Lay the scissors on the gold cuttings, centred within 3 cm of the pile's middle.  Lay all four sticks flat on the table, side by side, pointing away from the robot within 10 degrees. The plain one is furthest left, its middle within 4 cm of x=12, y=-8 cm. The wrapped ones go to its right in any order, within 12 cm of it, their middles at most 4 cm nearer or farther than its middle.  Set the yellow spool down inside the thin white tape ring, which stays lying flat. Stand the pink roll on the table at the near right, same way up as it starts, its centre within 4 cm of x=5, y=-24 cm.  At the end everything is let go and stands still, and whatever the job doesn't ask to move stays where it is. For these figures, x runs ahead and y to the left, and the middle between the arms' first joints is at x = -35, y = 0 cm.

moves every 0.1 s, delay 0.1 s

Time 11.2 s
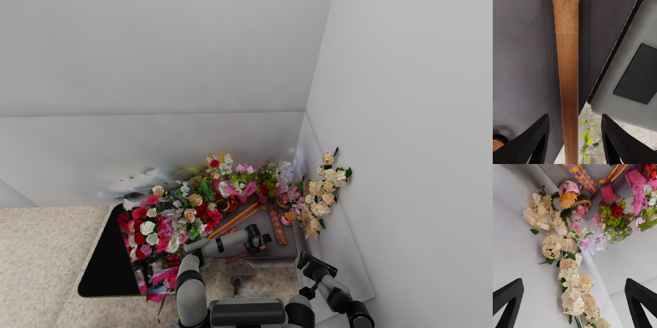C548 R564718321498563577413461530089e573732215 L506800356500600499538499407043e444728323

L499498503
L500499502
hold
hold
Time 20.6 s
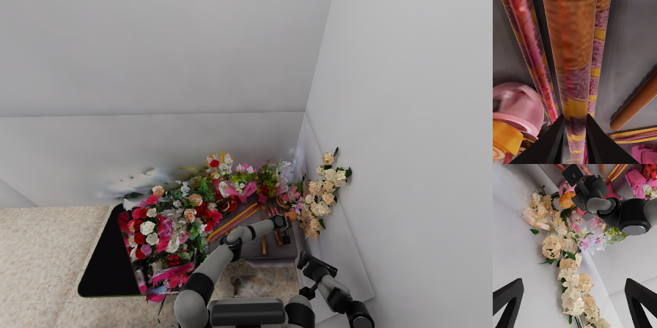C548 R564718321498563577413461530089e573732215 L547795393494594534402501479017e485708326

L500502498
L500502498
L500502498
hold
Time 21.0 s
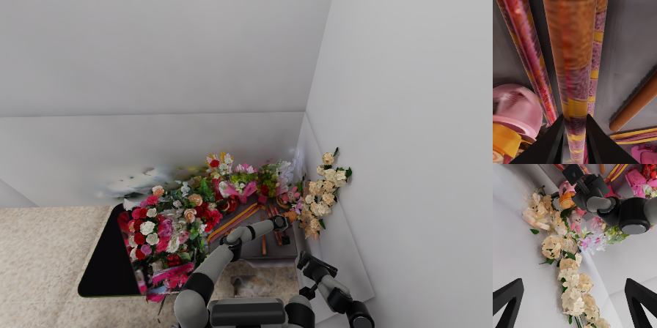C548 R564718321498563577413461530089e573732215 L546795393493594534402501479017e484708326

hold
hold
L489501491500503500490
L479503482500507500490
L466506482500510501490
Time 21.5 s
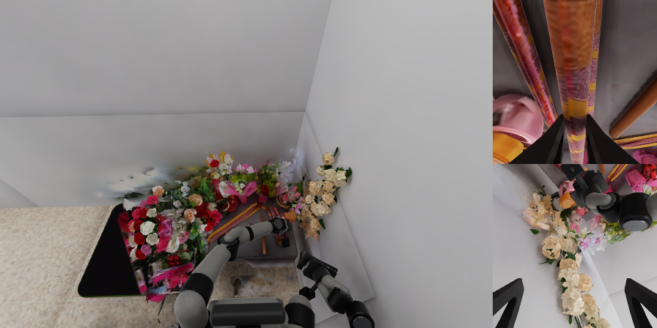C548 R564718321498563577413461530089e573732215 L546797387495594533401501483017e480708327

L460507485501510501490
L471515491501506501490
L487519497
L499515502
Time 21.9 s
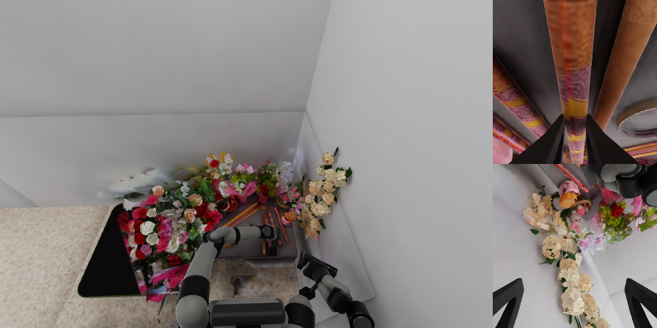C548 R564718321498563577413461530089e573732215 L532802381496594533400498494017e466707329

L503512499
L504506500501501499514
L503501500501501499511
L502501500500500499509
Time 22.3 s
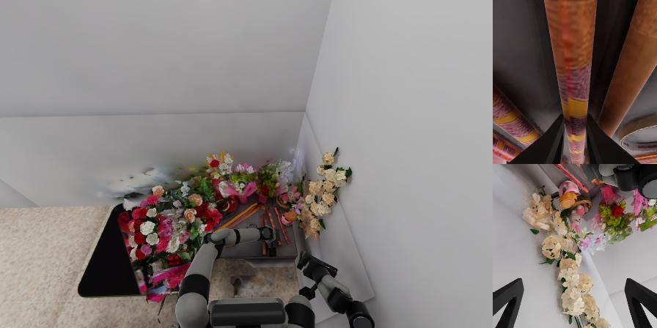C548 R564718321498563577413461530089e573732215 L532806381497594534400499493022e467709329

hold
L502499501
hold
hold
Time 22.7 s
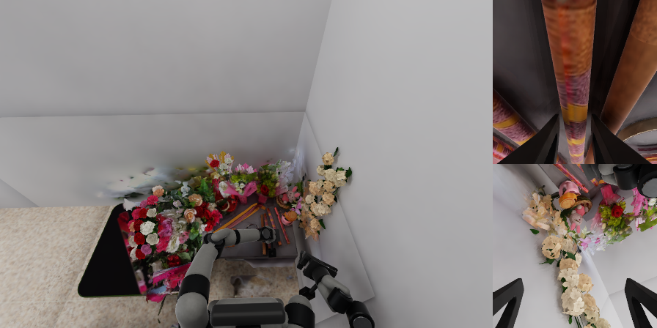C548 R564718321498563577413461530089e573732215 L532807380497594534400499494026e467709328

hold
hold
L499490500
L498480499
L501473500
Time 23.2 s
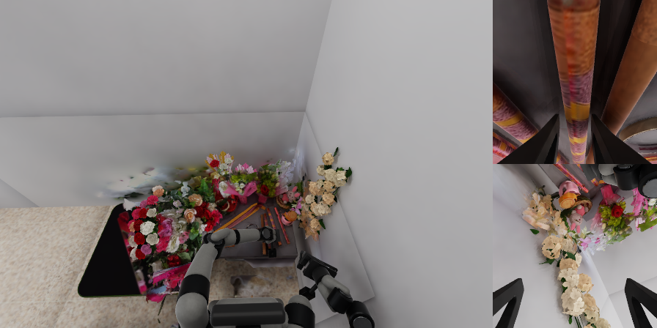C548 R564718321498563577413461530089e573732215 L533805380499594533400500494026e466708329

L500472505
L511484509501495501523
L523496513500492501523
L533503512499491500532
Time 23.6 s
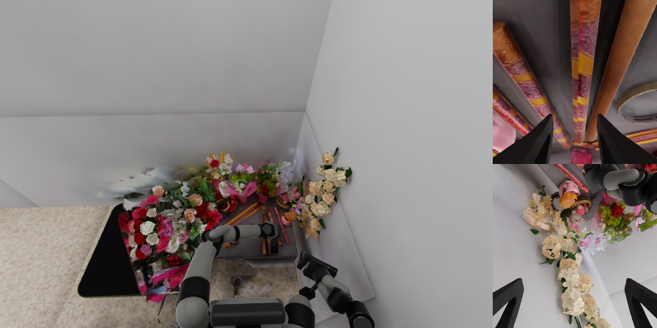C548 R564718321498563577413461530089e573732215 L534797384496594535401500489042e468704329

L539505507499493499522
L536505505499494500527
L532504504499494500518
L521502499499497500509e525507491
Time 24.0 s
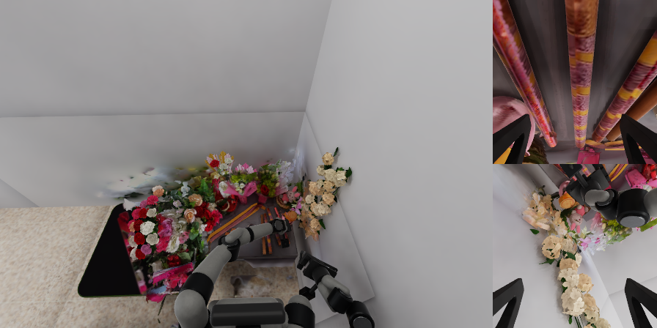C548 R564718321498563577413461530089e573732215 L545798390492594534403500478075e482709327

L512501494e505505498
L503501495
L498502498
L498501499
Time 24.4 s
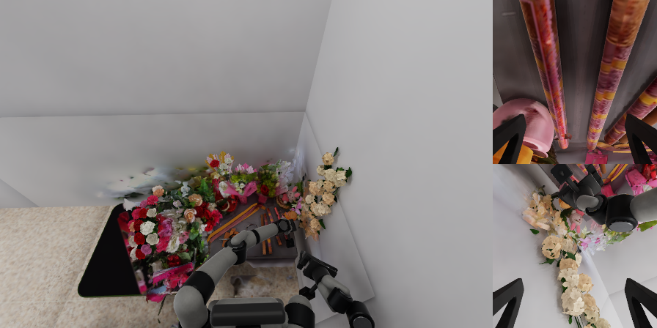C548 R564718321498563577413461530089e573732215 L551798390492594534403501475083e489711324

hold
hold
hold
hold
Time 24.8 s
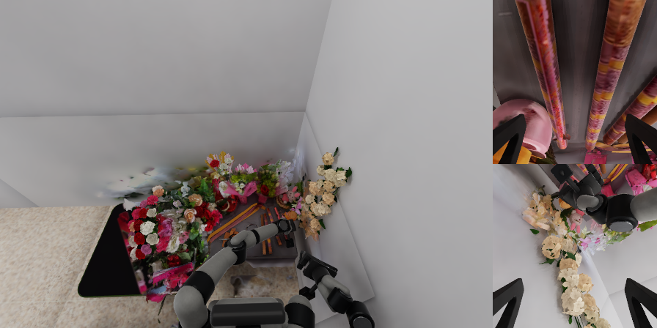C548 R564718321498563577413461530089e573732215 L550799390491594534403500475083e489712324

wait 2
L499510500500501500505
L498520499500501500505
L498524498
L504519497
L508508497500500498460e503509498
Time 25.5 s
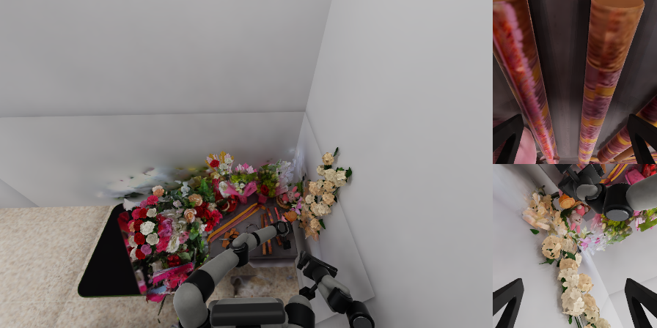C548 R564718321498563577413461530089e573732215 L547806391489594534403498475087e491715323

L508502495499501498460e496507501
L504499498500500499460
L497501502501499501473
L497501502500499501489
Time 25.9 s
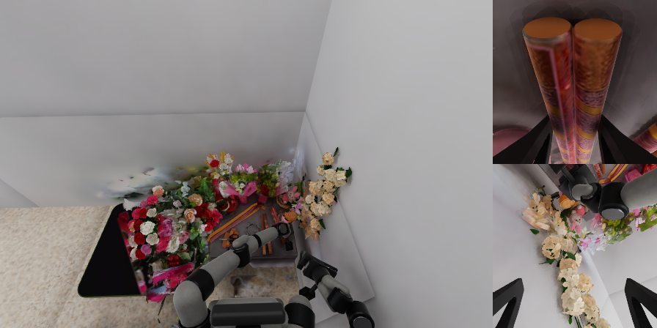C548 R564718321498563577413461530089e573732215 L551807389493594533403501476036e492716323

L498501501500500500490
L499501500500500500490
L498501501500500500491
L498492499
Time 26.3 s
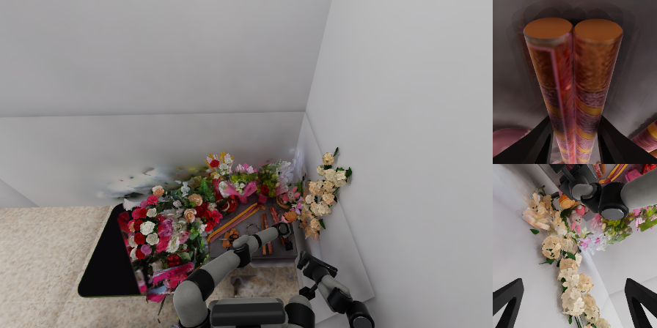C548 R564718321498563577413461530089e573732215 L551807389492594534403500476036e492716323

L497483497
L496477499
L497474503e477496510
L498484502e486500506
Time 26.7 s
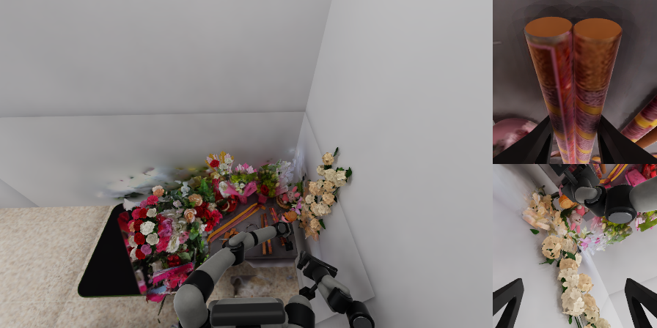C548 R564718321498563577413461530089e573732215 L550802387493594532403500476035e486715325

L498494503
L498498503
L500497503
L502496501
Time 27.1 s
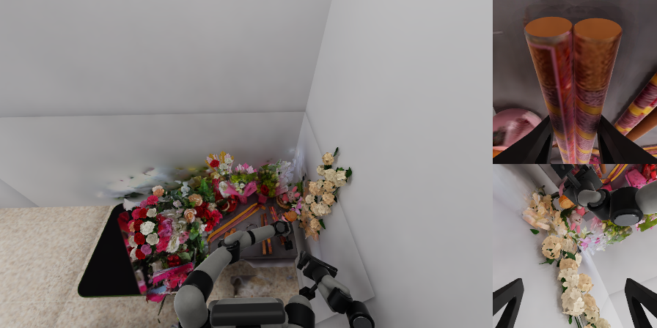C548 R564718321498563577413461530089e573732215 L549800387493594532403501476035e483715326

L503496501
L502497501
L501499501
hold
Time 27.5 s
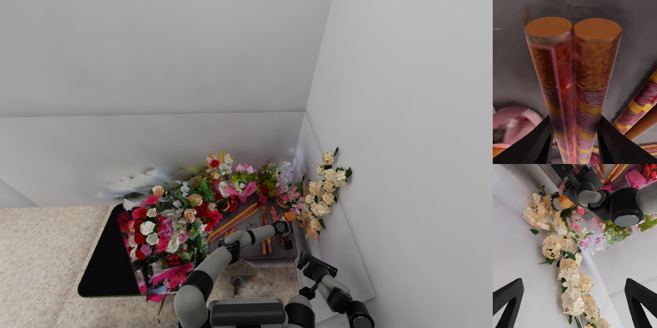C548 R564718321498563577413461530089e573732215 L549800388492594532403501476035e483715326

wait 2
L497499491500506500490
L492499481500511500490
L487507476500514500490
L481514481500514501490
L486518488499508500490
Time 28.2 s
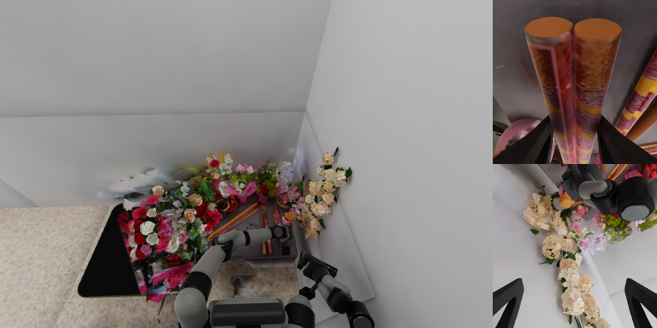C548 R564718321498563577413461530089e573732215 L549799381497594535401501490035e475714328

L494517494
L499515497
L502513496
L502508497500500500514
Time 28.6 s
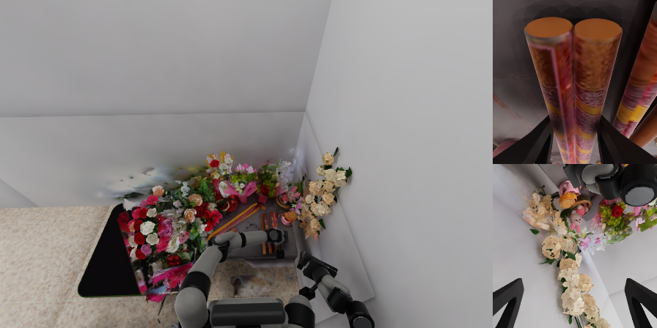C548 R564718321498563577413461530089e573732215 L543806378498594534400500496035e472715328

L501504497500500500512
L502502497499500499508
L501502497
L500503497
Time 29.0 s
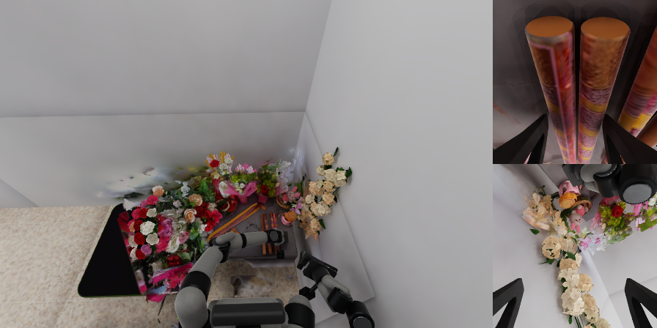C548 R564718321498563577413461530089e573732215 L544807378498594535400499496045e472716327

L500503497
L501502497
L501501498
hold
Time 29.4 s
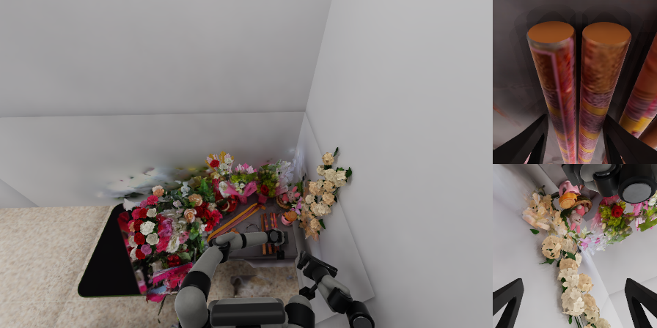C548 R564718321498563577413461530089e573732215 L544807378498594534400500496045e472716327

hold
L499489499
L498478498
L496472503500498500500
L493472509500496499500
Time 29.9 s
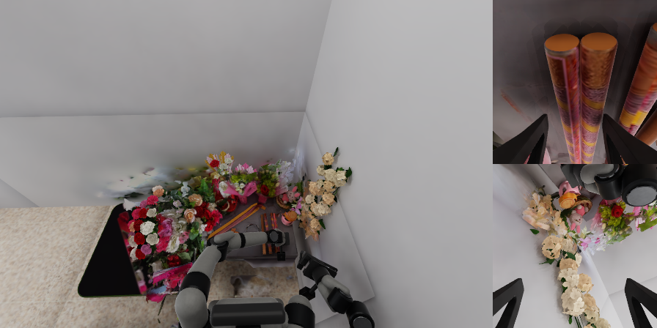C548 R564718321498563577413461530089e573732215 L545803375501595533400501498045e470715328

L492484512496487492506
L493493513492479485506
L492501515489475482508
L492506512488475482506
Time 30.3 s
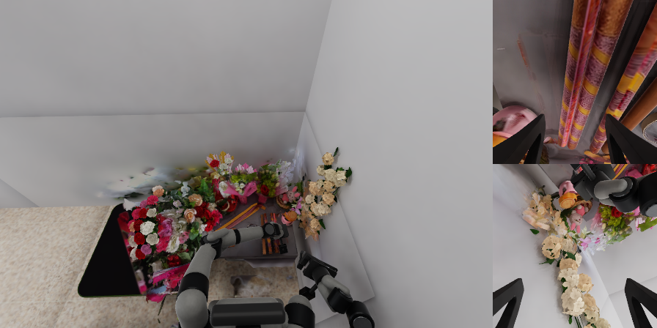C548 R564718321498563577413461530089e573732215 L544796380507595529403513481050e465713329

L494505512488475482508
L496503512488476481506e482526494
L497503512488475481508e484528493
L497506510488475481505
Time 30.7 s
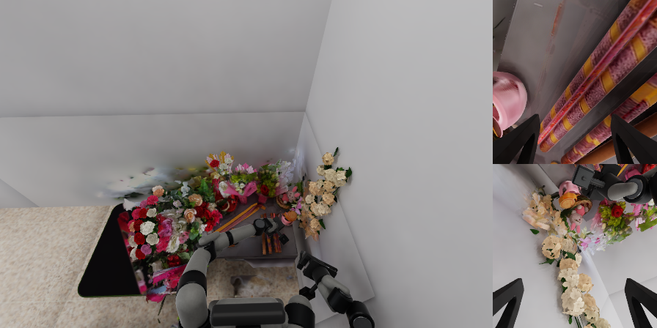C548 R564718321498563577413461530089e573732215 L542796386525595520423532446059e457721327

L500506508488476481508
L502505508488476481506
L504504509488476481508
L506505508488476481505
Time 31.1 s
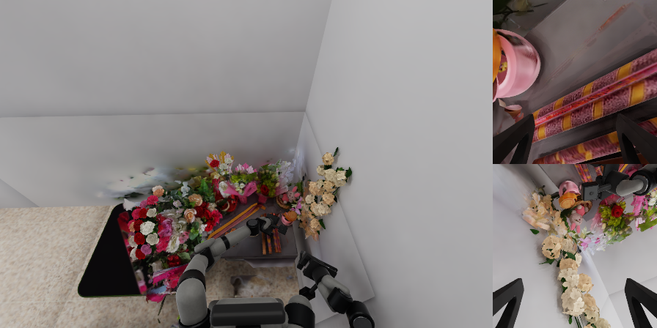C548 R564718321498563577413461530089e573732215 L542797391545587519458539418068e454731324

L509504507488476481508
L511504505488476481506
L517501504488476480508
L518501504488476480506
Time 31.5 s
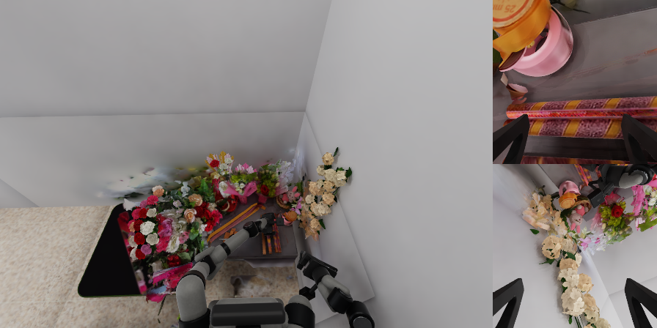C548 R564718321498563577413461530089e573732215 L544800396561574527506530405078e456743318

L517502504488476480508
L518501503489477480506
L515501502491481483506
L513500501492485486500e522516483
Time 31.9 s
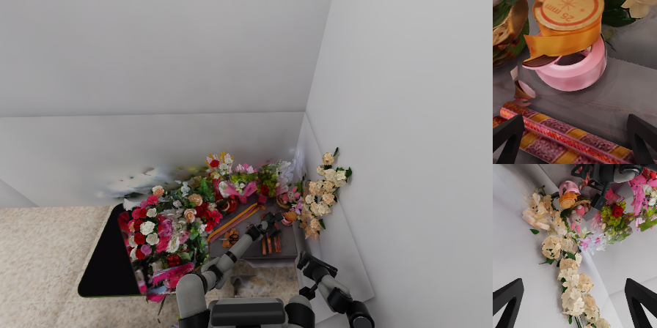C548 R564718321498563577413461530089e573732215 L549801398568561540544510411087e463753311

L508499502495492493500
L505497500499498498500
L501497501
L499498502
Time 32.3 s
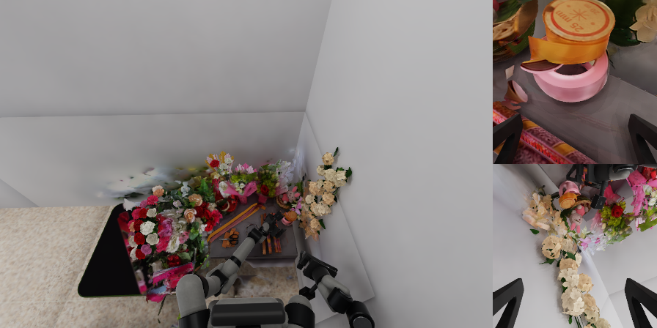C548 R564718321498563577413461530089e573732215 L552801398570556544553500415089e468757307

L499498502
L500498502
L500498501
hold
hold
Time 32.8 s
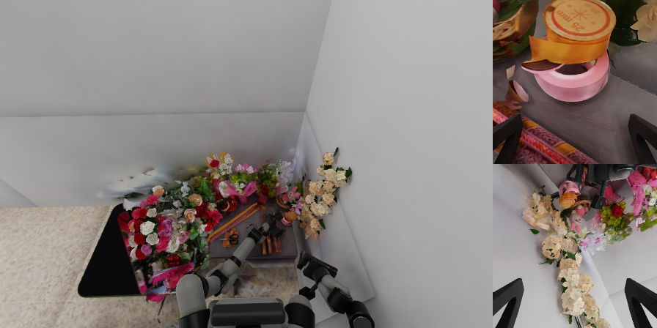C548 R564718321498563577413461530089e573732215 L552801398570556544553500415089e468756307

hold
hold
L507501506
L514503511
L517501511
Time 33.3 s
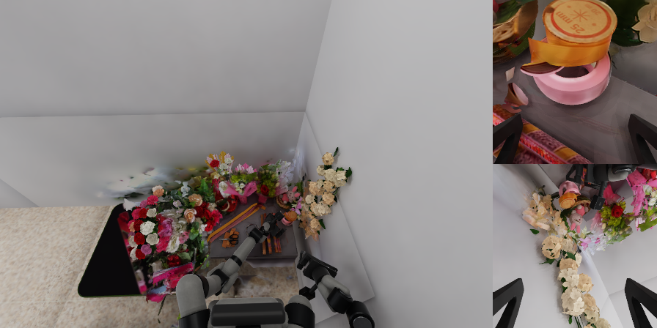C548 R564718321498563577413461530089e573732215 L553802400569557544553501415089e470755308

L515498509
L513498508
L513500507
L512500507
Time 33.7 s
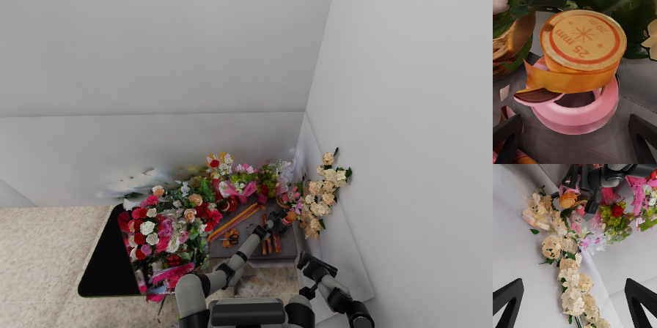C548 R564718321498563577413461530089e573732215 L558803403570557544553501415089e476750312

L512498506
L511497506
L510497504
L506497502500500499477
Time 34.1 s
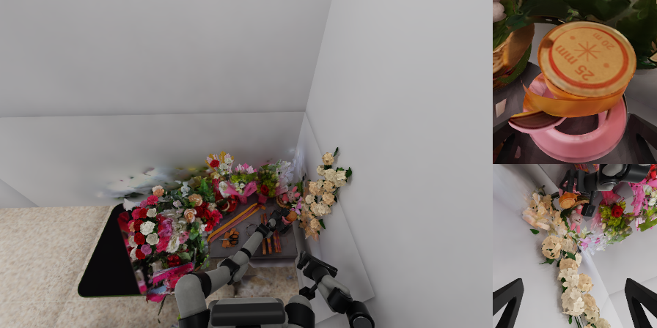C548 R564718321498563577413461530089e573732215 L562803406569557544553501415089e481745316

L503499501500500499477
L501501500500500499488
L500501499499500500492
L500501499499500500492
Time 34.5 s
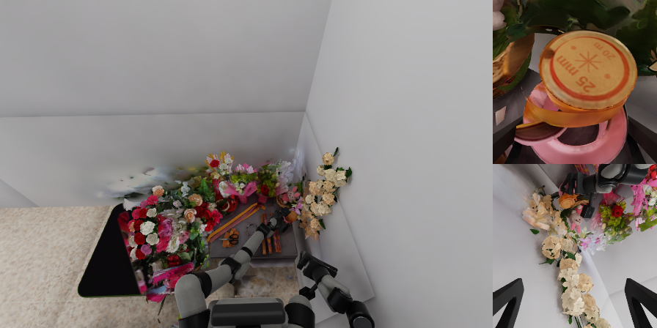C548 R564718321498563577413461530089e573732215 L563803407570556544553501415075e483744317

L500501499499500500492
L499498498
L497494497
L494493496
L489499494
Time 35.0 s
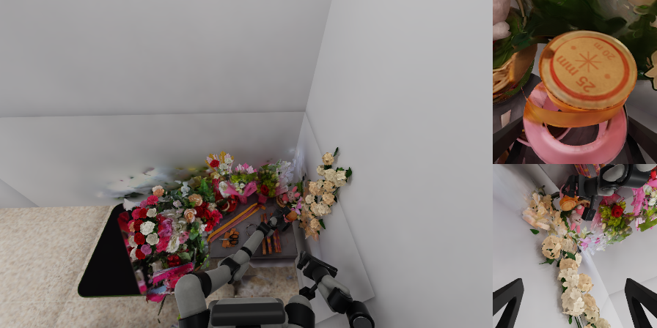C548 R564718321498563577413461530089e573732215 L563799407570556545553501415075e481745316

L486505490
L486506489
L493504493
L498504496
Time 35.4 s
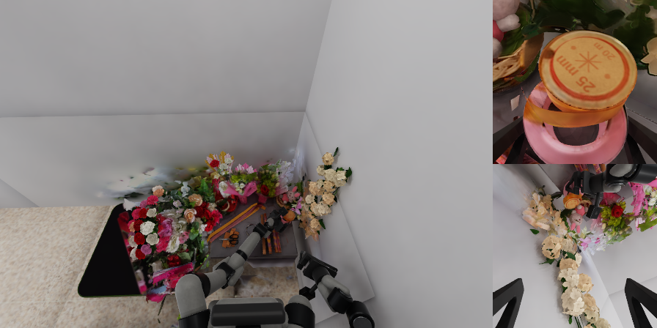C548 R564718321498563577413461530089e573732215 L558799405569556545554502416075e476750313

L501502497
L501502497
L501501497
L502501497
L502500498
